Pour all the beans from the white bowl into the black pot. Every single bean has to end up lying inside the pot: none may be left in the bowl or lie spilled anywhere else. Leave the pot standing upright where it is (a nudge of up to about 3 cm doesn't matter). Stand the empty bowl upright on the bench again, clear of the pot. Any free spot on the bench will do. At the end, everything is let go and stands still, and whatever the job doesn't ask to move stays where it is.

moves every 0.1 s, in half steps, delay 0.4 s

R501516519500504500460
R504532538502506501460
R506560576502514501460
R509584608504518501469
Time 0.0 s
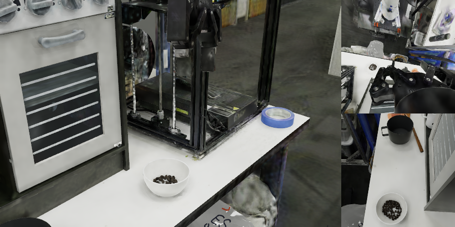C527 R509557387502596472456475413087e608495343

R514602630504522501478
R514612637504522501488
R514614637506524502500
R514612637506524502500
R513612634506526502500
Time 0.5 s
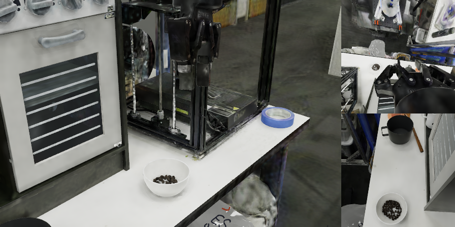C527 R509565397499596472450475417051e606495344

R511612632506526502500
R509614631506528502500
R506616628505530504500
R503618625505534504500
R501620625505536505500
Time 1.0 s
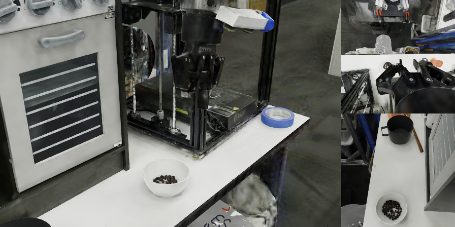C527 R511588424493597476435477428043e595495353

R497624622505542505500
R495626621507548504500
R490624609507554504500
R487620598507558504500
R484600572505546504500
